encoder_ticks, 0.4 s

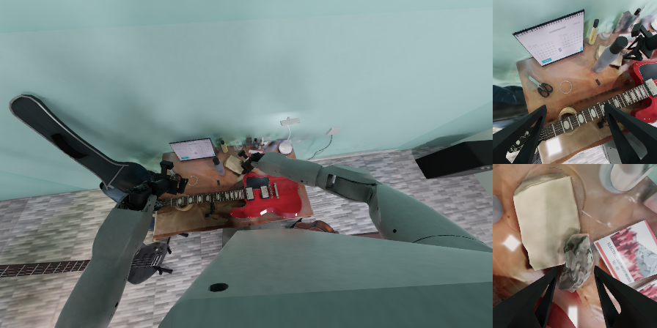R joints -41 -22 87 69 -64 -40 -13, 523 30 30, 22 25 -94, 71 -71 -2, 59. L joints -39 36 16 -125 30 53 10, 366 378 275, 55 -15 -82, -26 -97 0, 90. Torso joints -223. Base. Head 0 66. Camera 161 64 919, 39 -3 -92, -4 -100 1
1581,1795,3038,2834,1318,1588,1905,59,1606,2463,2231,623,2389,2655,2161,90,-223,0,0,2048,2048,2795

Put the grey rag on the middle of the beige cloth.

1576,1809,3053,2801,1320,1611,1918,60,1606,2463,2231,623,2389,2655,2161,89,-223,0,0,2048,2048,2795
